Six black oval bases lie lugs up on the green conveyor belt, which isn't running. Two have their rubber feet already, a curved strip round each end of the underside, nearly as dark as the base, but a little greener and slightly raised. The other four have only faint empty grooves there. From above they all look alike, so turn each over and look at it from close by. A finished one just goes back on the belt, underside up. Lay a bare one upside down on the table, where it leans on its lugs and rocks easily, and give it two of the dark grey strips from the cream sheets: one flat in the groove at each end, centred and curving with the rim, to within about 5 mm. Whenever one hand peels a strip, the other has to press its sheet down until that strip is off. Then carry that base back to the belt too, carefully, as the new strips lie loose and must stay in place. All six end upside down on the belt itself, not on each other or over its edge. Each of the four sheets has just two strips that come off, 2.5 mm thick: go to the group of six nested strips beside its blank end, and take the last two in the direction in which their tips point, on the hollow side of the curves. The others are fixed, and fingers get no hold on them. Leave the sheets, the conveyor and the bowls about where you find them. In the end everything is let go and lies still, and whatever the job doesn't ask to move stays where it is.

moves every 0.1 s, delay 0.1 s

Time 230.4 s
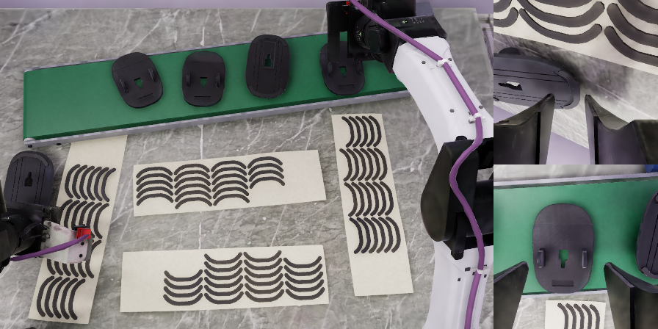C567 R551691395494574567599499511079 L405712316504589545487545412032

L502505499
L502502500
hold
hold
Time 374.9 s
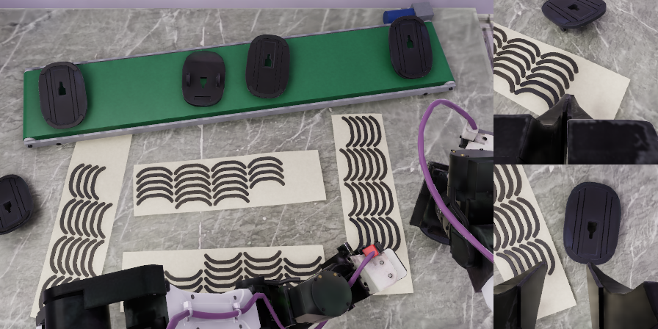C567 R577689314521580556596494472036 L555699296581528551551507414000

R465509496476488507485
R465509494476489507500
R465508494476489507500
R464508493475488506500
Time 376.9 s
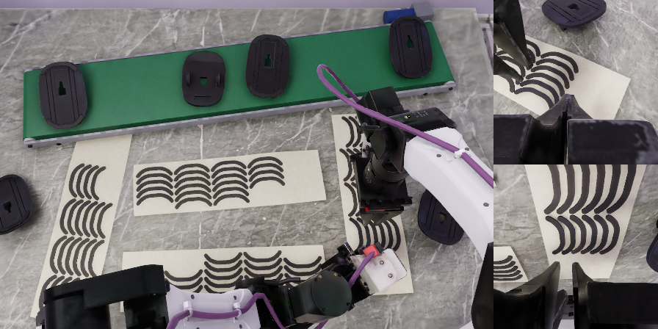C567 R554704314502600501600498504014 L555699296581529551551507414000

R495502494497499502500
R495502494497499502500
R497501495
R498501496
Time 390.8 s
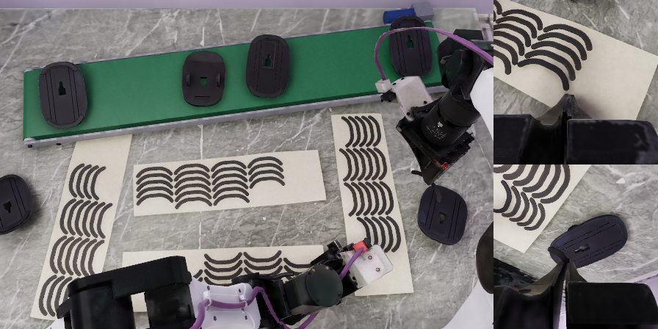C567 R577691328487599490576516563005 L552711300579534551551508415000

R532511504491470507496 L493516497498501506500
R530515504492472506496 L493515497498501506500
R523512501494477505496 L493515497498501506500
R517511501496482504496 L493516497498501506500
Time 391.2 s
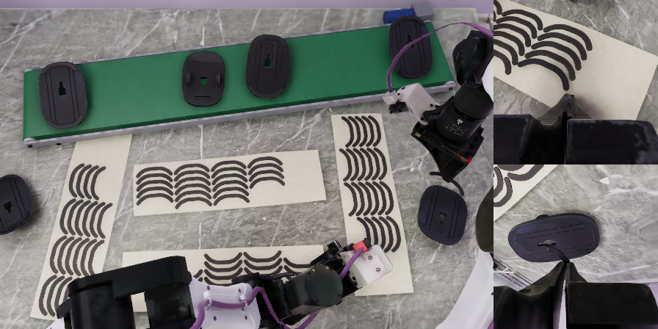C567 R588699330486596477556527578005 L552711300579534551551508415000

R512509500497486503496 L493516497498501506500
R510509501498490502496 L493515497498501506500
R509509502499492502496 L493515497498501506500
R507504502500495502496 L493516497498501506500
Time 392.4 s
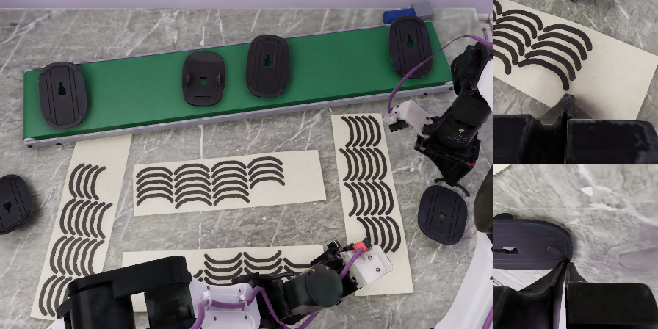C567 R593709332488595472540531586005 L552711300579534551551508415000

R500500494 L493515497498501506500
R500498495 L493515497498501506500
R500497495 L494515497498501506500
R500497494 L493515497498501506500
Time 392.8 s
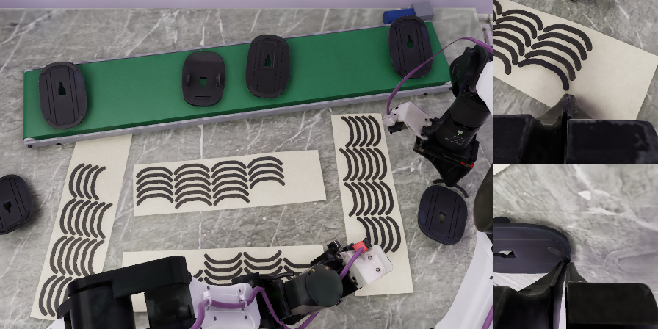C567 R593711332488595472540531586005 L552711300579534551551508415000

R500497494 L493515497498501506500
R499497494 L494515497498501506500
R499496495 L493516497498501506500
R498496496 L493516497498501506500
R498496496 L493515497498501506500
R498496497 L493516497498501506500
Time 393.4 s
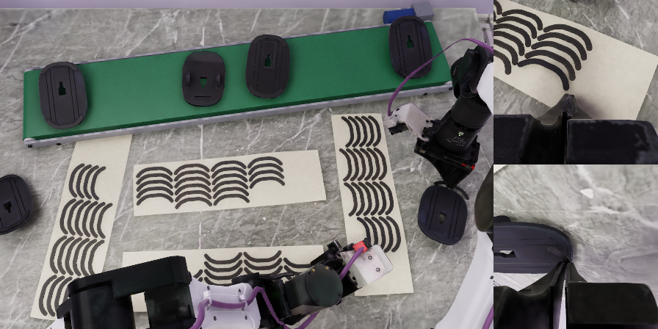C567 R594711332488595471541532586005 L552711300579534551551508415000

R498496498 L493516497498501506500
R499496499 L493515497498501506500
R499497500 L494515497498501506500
R499497501 L493515497498501506500
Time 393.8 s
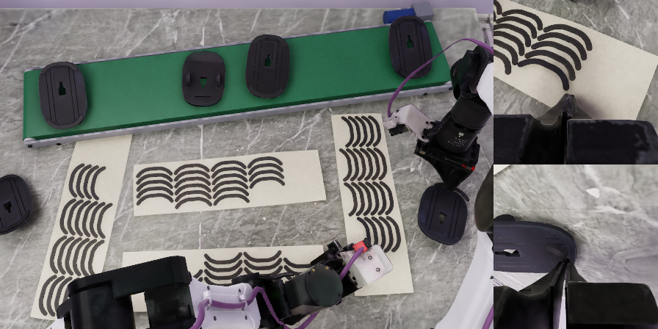C567 R593711331488594469540533585005 L552711300579534551551508415000

R499497501 L493515497498501506500
R500497501 L493516497498501506500
R500497501 L493515497498501506500
R500498501 L493516497498501506500
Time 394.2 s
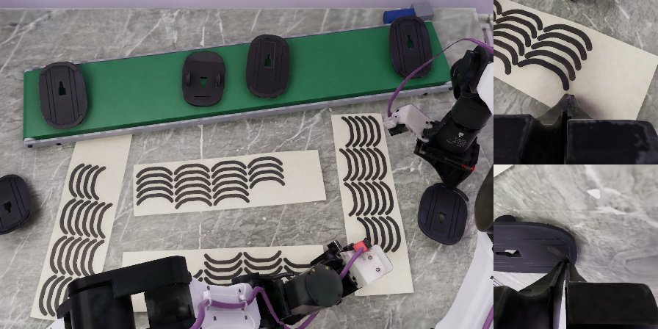C567 R593710331487594470540533585005 L552711300579534551551508415000

L493516497498501506500
L493515497498501506500
L493515497498501506500
L493515497498501506500
R500502501500499501496 L493516497498501506500
R499503502 L493516497498501506500
R499506502499498502496 L493516497498501506500
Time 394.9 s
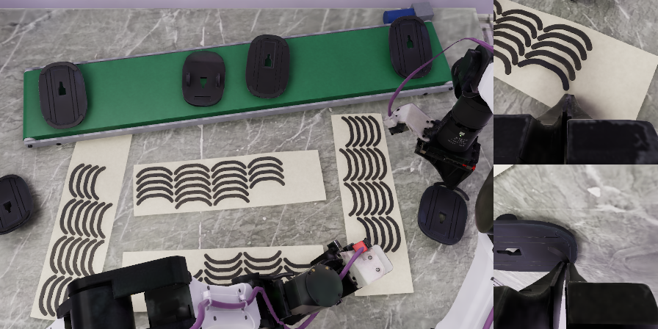C567 R593710331487595470540532586005 L552711300579534551551508415000

R499509502 L493515497498501506500
R499511502 L493516497498501506500
R500513501498499501496 L494515497498501506500
R500514501 L493516497498501506500
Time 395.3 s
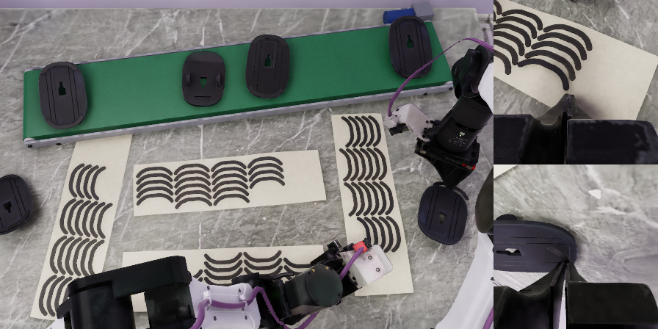C567 R593710331486595470539533586005 L552711300579534551551508415000

R500515501 L493516497498501506500
R500515501 L493516497498501506500
R500515501 L493515497498501506500
R500514501 L493515497498501506500
R500514502 L493515497498501506500
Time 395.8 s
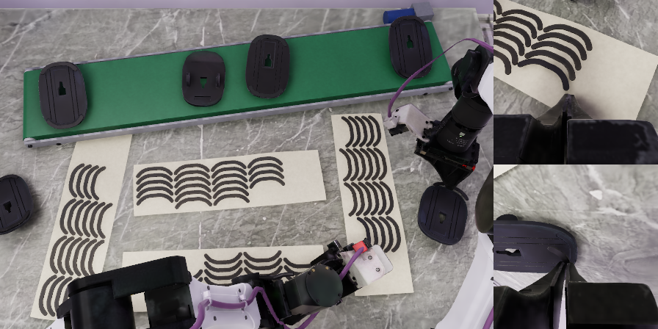C567 R593710331486594470538533586005 L552711300579534551551508415000

R500513501 L493516497498501506500
R500509501 L493516497498501506500
R500503501 L493515497498501506500
L493515497498501506500
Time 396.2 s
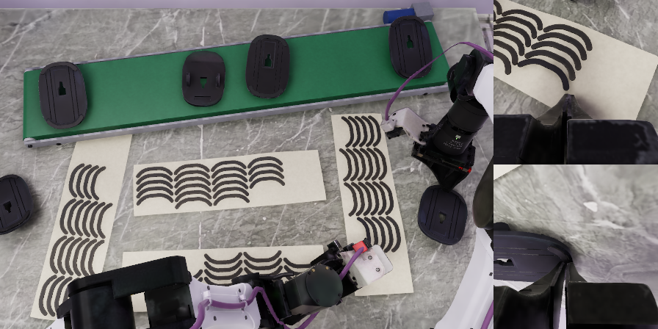C567 R593714331486594468538535586005 L552711300579534551551508415000

L493516497498501506500
L493516497498501506500
R501499499499501499496 L493515497498501506500
R502499498498502498496 L493515497498501506500
R503500497497503497496 L493515497498501506500
R504501496497504496496 L493516497498501506500
R504502497497504496496 L493516497498501507500
R504502497497504496496 L493516497498501506500
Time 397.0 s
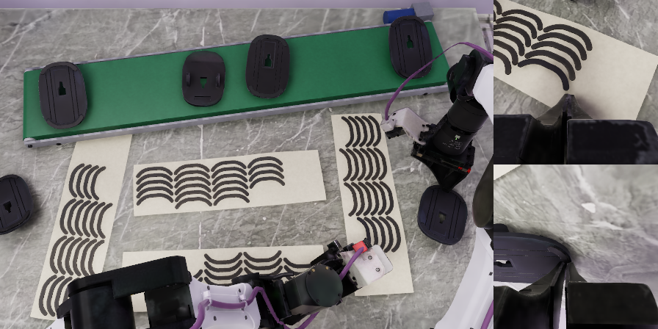C567 R593714331486594468539535585005 L552711300579534551551508415000

R504502497497503496496 L493516497498501506500
R504502497497502497496 L494515497498501506500
R504502498497502497496 L493515497498501506500
R504502498497501497496 L493516497498501506500
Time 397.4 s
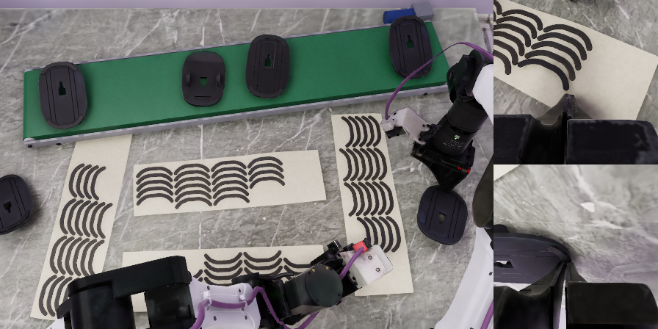C567 R593714331486594468541535585005 L552711300579534551551508415000

R504502498497501497496 L493515497498501506500
R503502498498501497496 L493515497498501506500
R502502498 L493515497498501506500
R502502498 L493516497498501506500
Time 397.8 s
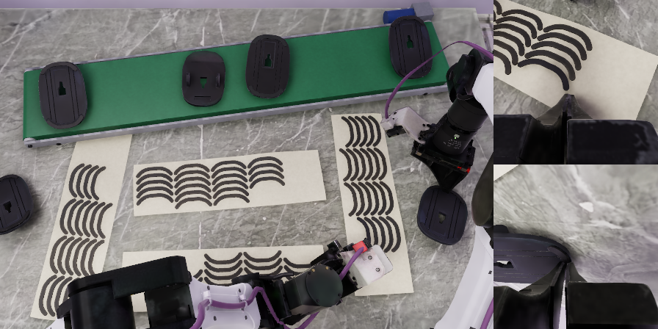C567 R593714331486594467542535584005 L552711300579534551551508415000

R502502498 L493515497498501506500
R502502498 L493515497498501506500
R502501496498497500496 L493516497498501507500
R501501494497495501496 L493516497498501506500
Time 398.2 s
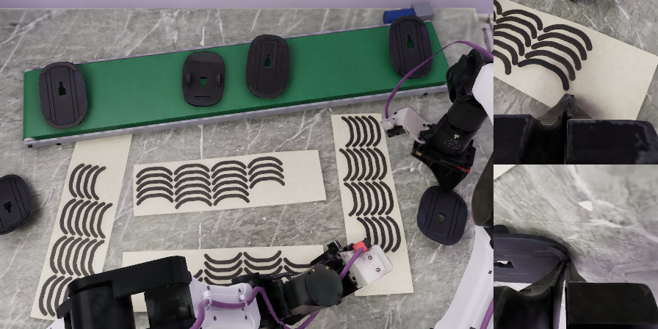C567 R593714331486594467543535583005 L552711300579534551551508415000

R500500494497494502496 L493515497498501506500
R500499494497494503496 L494515497498501506500
R499499494497495503496 L493516497498501506500
R499499495497496502496 L493515497498501506500
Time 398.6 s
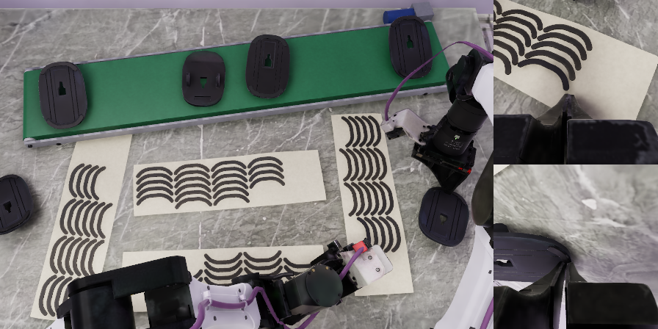C567 R594714330487593466541536584005 L552711300579534551551508415000

R498499496498497502496 L493515497498501506500
R498499496498498502496 L493515497498501506500
R498499497499498502496 L493515497498501506500
R498499497499498502496 L493516497498501506500
R498500497499498502496 L493515497498501506500
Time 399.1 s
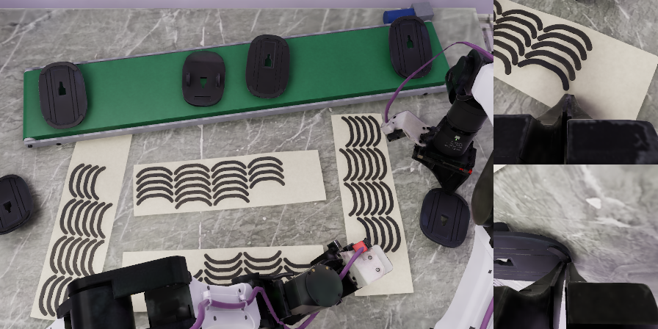C567 R594714329488593465539537584005 L552711300579534551551508415000

R498500498 L493515497498501506500
R498499498 L493516497498501506500
R498500498 L493516497498501506500
R498500498 L493515497498501506500
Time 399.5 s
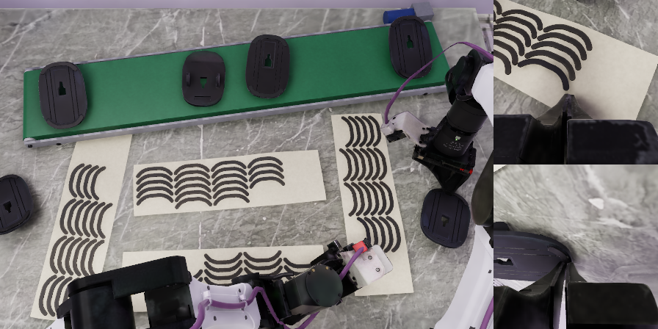C567 R594714329488593464538538585004 L552711300579534551551508415000

R498499498 L493515497498501506500
R499499498 L493516497498501506500
R499499498 L493516497498501506500
L493516497498501506500
L493515497498501506500
L493515497498501506500
R499500499500500501514 L493515497498501506500
R499500500500500501508 L493515497498501506500
R499500500500500501507 L493516497498501506500
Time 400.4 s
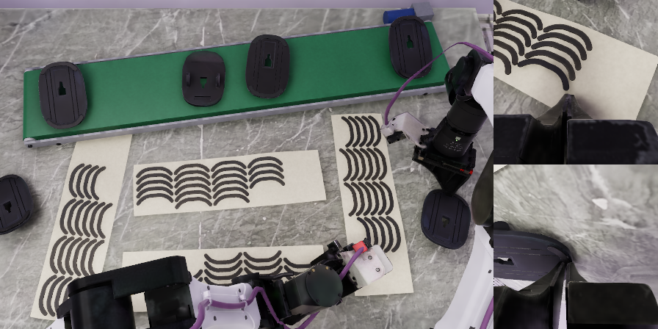C567 R594714329488592463537539584005 L552711300579534551551508415000

R500501504 L493516497498501506500
R500501504 L493516497498501506500
R500501504 L493515497498501506500
R500501504 L493515497498501506500
R500501504 L493515497498501506500
R500501503 L493516497498501506500
R500501503 L493516497498501506500
R500501503 L493516497498501506500
R500501503 L493515497498501506500
R500501503 L493515497498501506500
R500501503 L493516497498501506500
R500501503 L493516497498501506500
R500501503 L493516497498501506500
R500501503 L493516497498501506500
R501500503 L493516497498501506500
R501499504502500499500 L493516497498501506500
R501495505504500499500 L493515497498501506500
R502491507505500498500 L493516497498501506500
R503480509509500498508 L493515497498501506500
R503470512513500497508 L493515497498501506500
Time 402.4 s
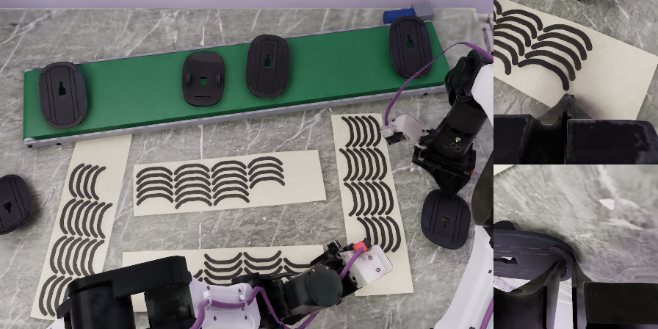C567 R593714328487592463537539584013 L552711300579534551551508414000

R501456511516502496506 L493516497498501506500
R498443507516504495500 L493515497498501506500
R490444498513510495500 L493516497498501506500
R483451490509516495500 L493516497498501506500
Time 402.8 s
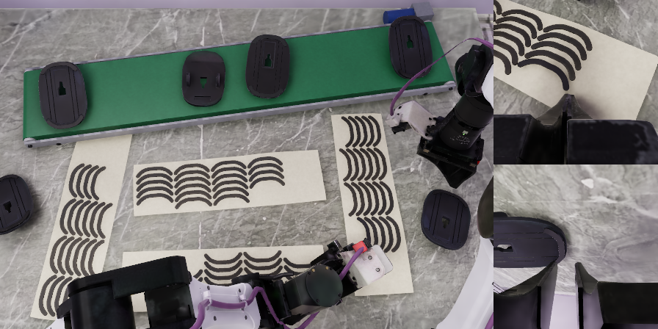C567 R594706333490597477539525589020 L552711300579534551551508414000

R474464481505523495500 L493515497498501506500
R466473478503527495500 L493516497498501506500
R462478476502531495494 L493515497498501506500
R462480478503533495494 L493515497498501506500
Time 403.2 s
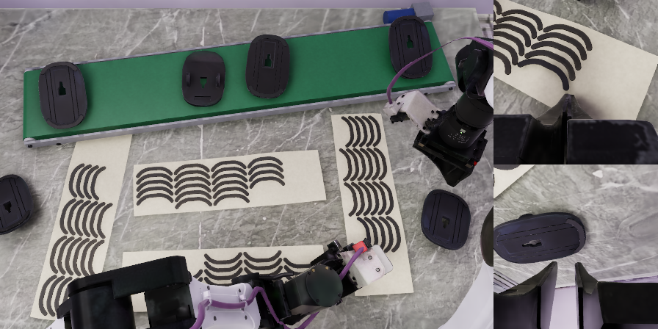C567 R588698329492598484554518582019 L552711300579534551551508414000

R463482478504534495500 L493516497498501506500
R464484479504535495500 L493515497498501506500
R464485479505535495500 L493516497498501506500
R464487481505535494500 L493516497498501506500
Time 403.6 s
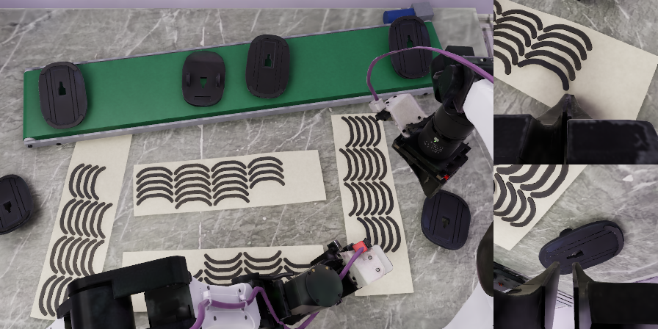C567 R577697323493599488575513565015 L552711300579534551551508414000

R464489480505535494500 L493516497498501506500
R465491481505535494500 L493516497498501506500
R467495481505536494500 L493516497498501506500
R468498482506536493500 L493515497498501506500
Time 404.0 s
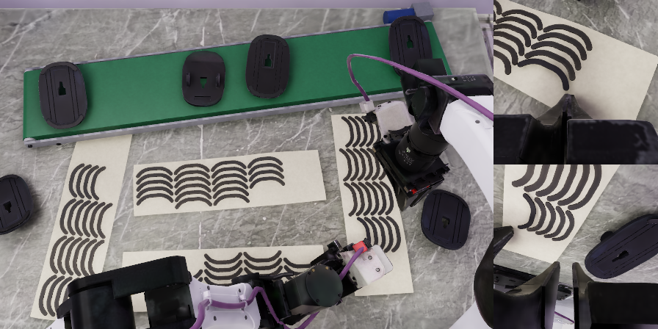C567 R566697318494599492591509541015 L552711300579534551551508414000

R473503486506532494500 L493516497498501506500
R478508490506529494500 L493516497498501507500
R487513497507522495500 L493516497498501506500
R493517502507516496500 L493515497498501506500
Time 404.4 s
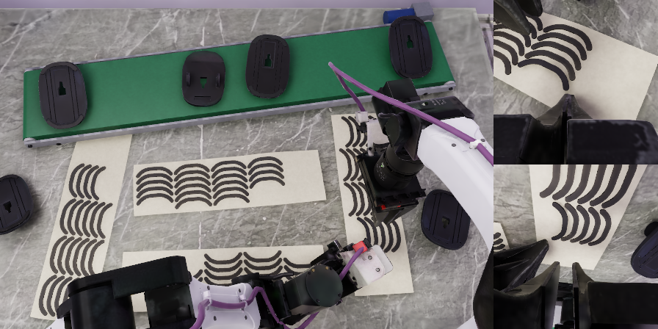C567 R557701312496600494598505517015 L552711300579534551551508414000

R497509506507510497500 L494515497498501506500
R499507509508507497500 L493516497498501507500
R500507509507505497500 L493515497498501506500
R501506505505504497500 L494515497498501506500
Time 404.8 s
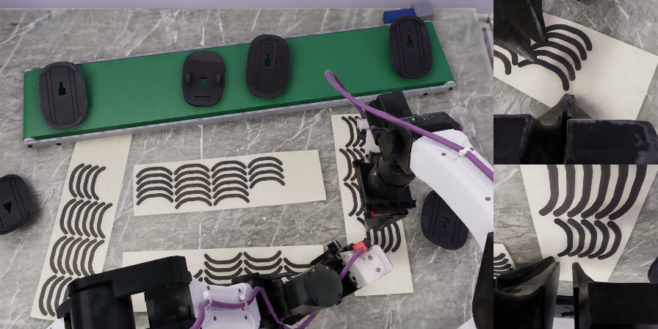C567 R555707312496600498600504508015 L552711300579534551551508414000

R501505504504503497500 L494515497498501506500
R501504505504502497500 L494515497498501506500
R502505503503502496500 L494515497498501506500
R502506502502502496500 L494515497498501506500
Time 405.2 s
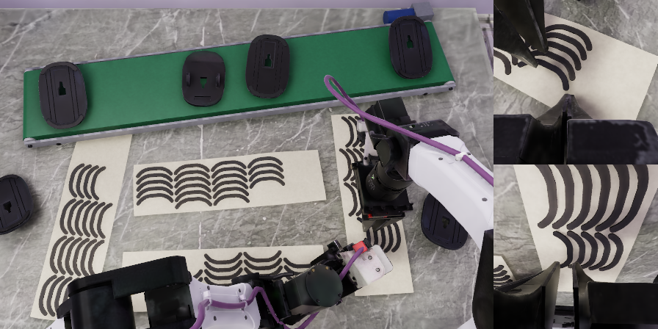C567 R555710313496600501600504508015 L552711300579534551551508414000

R502506502501502496500 L494515497498501506500
R502506501501502496500 L494515497498501506500
R502504501501502496500 L494515497498501506500
R502502500501502496500 L493515497498501506500
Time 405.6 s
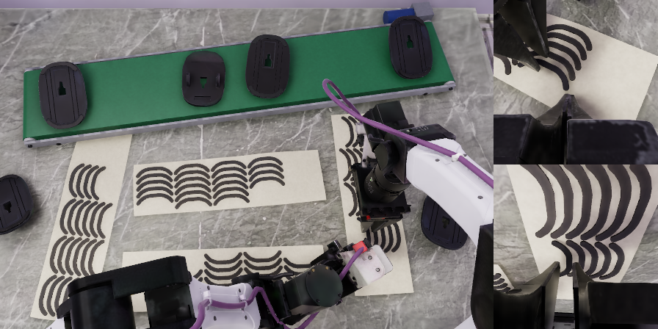C567 R555713313496600501600504508015 L552711300579534551551508414000

R502500501501502496500 L493515497498501506500
R502499500500502496500 L493515497498501506500
R502498500500502496500 L493516497498501506500
R502498499500502496500 L493516497498501506500
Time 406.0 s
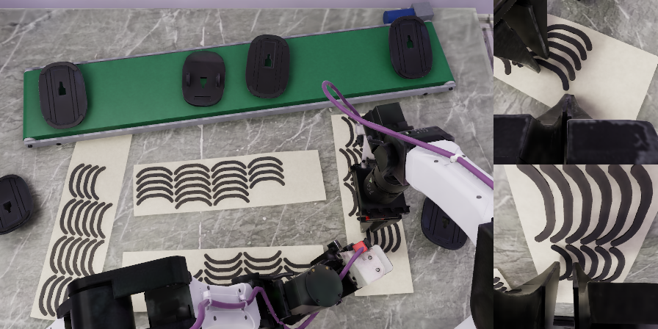C567 R555714314496600502600504508015 L552711300579534551551508414000

R502497499500502496500 L493516497498501506500
R502497499500502497500 L493515497498501506500
R502497499500502498500 L493515497498501506500
R502497499 L493516497498501506500
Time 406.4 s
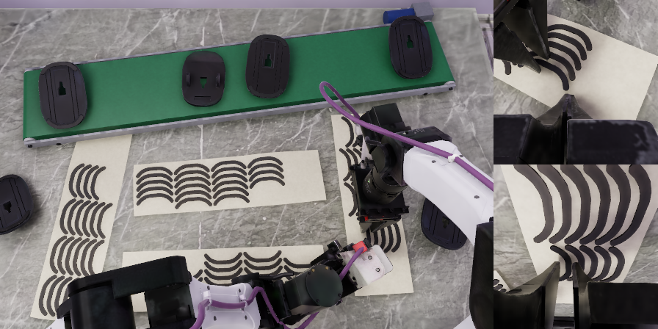C567 R555714314498600502600502507015 L552711300579534551551508414000

R501497499 L493515497498501506500
R500497500 L493515497498501506500
R500497501 L493515497498501506500
R499497502 L493516497498501507500
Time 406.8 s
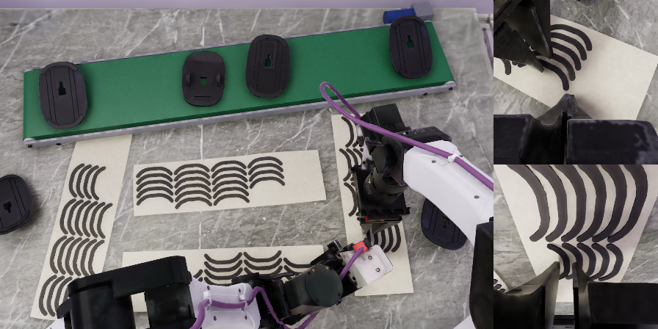C567 R556714313499600502600501505015 L552711300579534551551508414000

R499497502 L493515497498501506500
R499498503 L493515497498501506500
R499498503 L494515497498501506500
R499498503 L493515497498501506500
R499498503 L493515497498501506500
R499498503 L493515497498501506500
R499498503 L493515497498501506500
R499498502 L493515497498501506500
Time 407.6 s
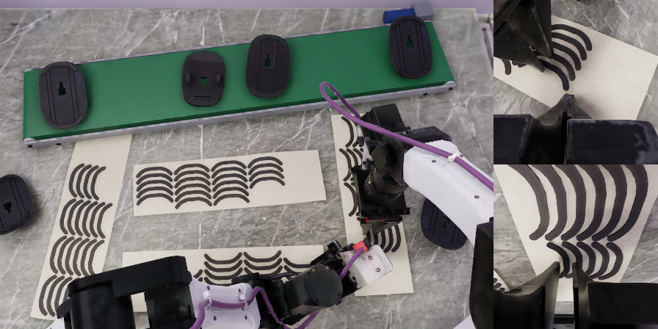C567 R556714313499600501600501505015 L552711300579534551551508414000

R499499502 L493516497498501506500
L493516497498501506500
L493515497498501506500
L493515497498501506500
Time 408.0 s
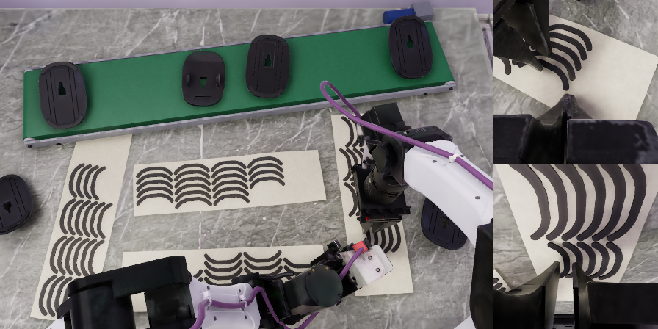C567 R556714313499600502600501505015 L552711300579534551551508414000

L493515497498501506500
R499501500499499500500 L493516497498501507500
R498502498 L493515497498501506500
R499505497497499500500 L493515497498501506500
R500508495495499500500 L494515497498501506500
R500510494495499500500 L493515497498501506500
R500512493494499499500 L493516497498501506500
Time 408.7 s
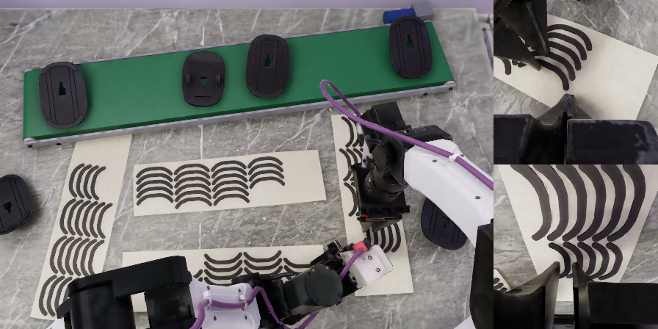C567 R556713314499600502600501505015 L552711300579534551551508414000

R501511493494500499500 L493515497498501506500
R501510493495500499500 L493515497498501506500
R501508494495500499500 L493515497498501506500
R500507494496499500500 L493515497498501506500
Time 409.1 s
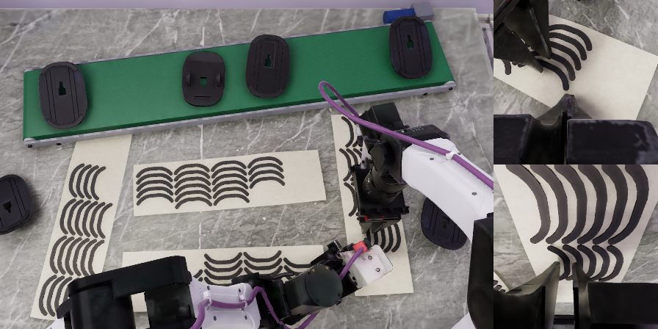C567 R556714313499600501600500505015 L552711300579534551551508414000

R500507494496500500500 L493516497498501507500
R500507494496500500500 L493515497498501506500
R501507495496500499500 L493515497498501506500
R501505496497500499500 L494515497498501506500
R501502497 L494515497498501506500
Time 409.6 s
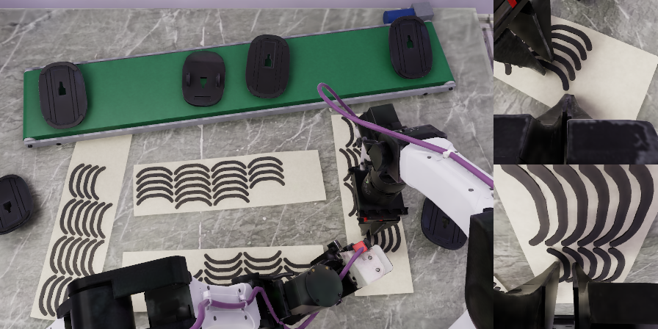C567 R556716313500600498600500505015 L553711300579533551551508414000

R501501497 L493516497498500506500
R500501497 L493515497498500506500
R500501497 L493515497498500506500
R500501497 L493516498498500506500
R500501497 L493515498498500506500
R500501497 L493515498498500506500
R500501497 L493516497498500506500
R500501498 L493516497498500506500
R500501498 L493516498498500506500
R500501498 L493515498498500506500
R500501498 L493516498498500507500
R501501498 L493516497498500506500
R501501498499500500495 L493515498498500506500
R501502498499500500495 L494514498498500506500
R500502498499500500487 L493515498498500506500
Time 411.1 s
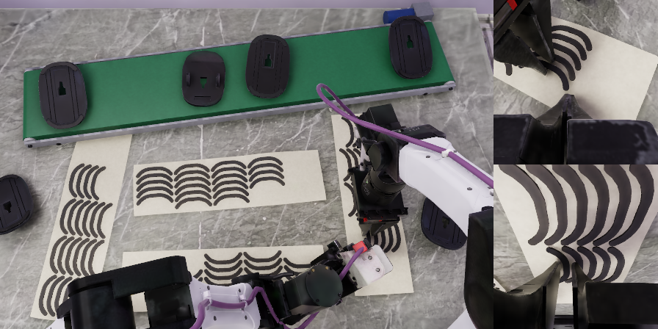C567 R556716313501600498600499506012 L553711300579533551551508414000

R499502498499500501490 L494515497498500506500
R500502498499500501494 L494514498498500506500
R500502498 L494515498498500506500
R500502498 L494514498498500506500
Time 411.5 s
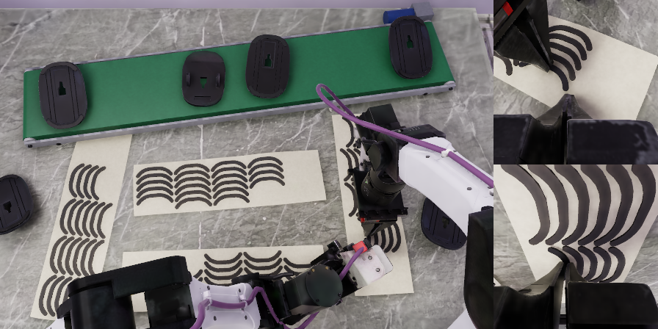C567 R556716312500600498600500506005 L553711300579533551551508414000

R500502498 L494514498498500506500
R500502498 L494514498498500506500
R500502498 L494514498498500506500
R500501498 L494514498498500506500
R501502498 L494514497498500506500
R501502498 L494514498498500506500
R500502498 L494514498498500506500
R500501498 L494514498498500506500
R500502498 L494514498498500506500
R500500499 L494514498498500506500
R500498500501500501496 L494514498498500506500
R500493502503500501496 L494514498498500506500
R499488504505500502496 L494514498498500506500
R498482506508500503496 L494514498498500506500
R498476508511500503496 L494514497498500506500
R497469511514500504496 L494514497498500506500
R497464514516501504496 L494514498498500506500
R498463513514505503496 L494514498498500506500
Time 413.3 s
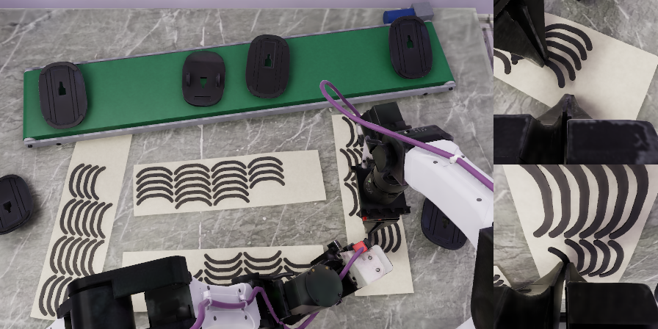C567 R555711313498600504600501506005 L553711300579533551551508414000

R499463511511510502496 L494514498498500506500
R500463509506518501496 L494510498499500505500
R502461511504523500496 L495506498499500504500
R507462509502528500496 L496494499500500502500
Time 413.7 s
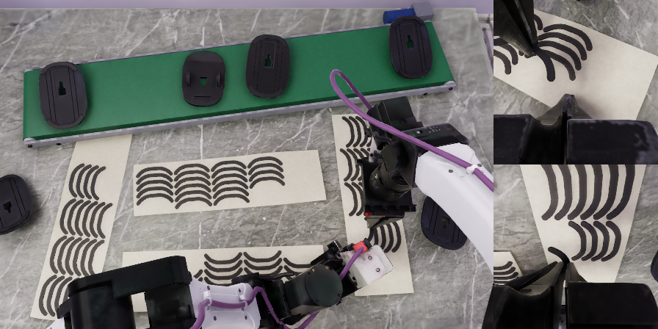C567 R555704314498600508600503498005 L553711300579533551551508414000

R513466505501531499496 L498483499500500499500
R519471501499532498496 L498468502501500497500
R522473500499533497496 L499453503501499494500
R518477503501524497496 L499455503501499494500
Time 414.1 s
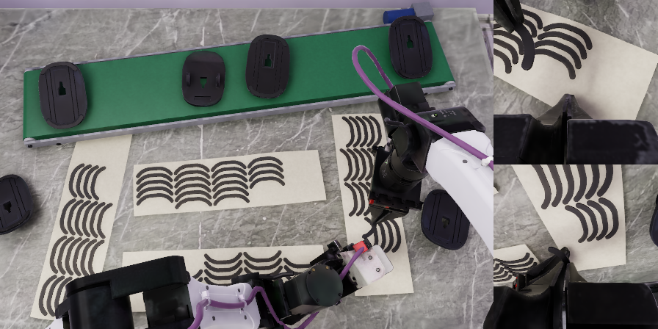C567 R556698313499600503596502474005 L552711299579535550551509414000

R517480503502523496496 L498443511502497491500
R517481503502522496496 L497431519502494488500
R515483505503518496496 L499431519502494487500
R515483507504516497496 L503426519503494484500
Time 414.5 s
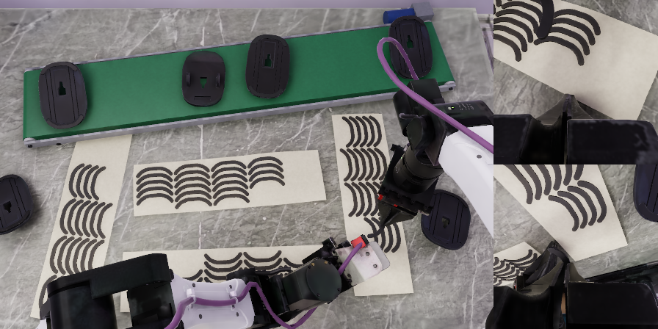C567 R559695311501600498589498455005 L547711301575542550551511415000

R515483507504516497496 L501423521503493483500
R514485507504513497496 L503429518503493483500
R515484507504515496496 L498423524502491483500
R512486507505511497496 L503427520503492482500
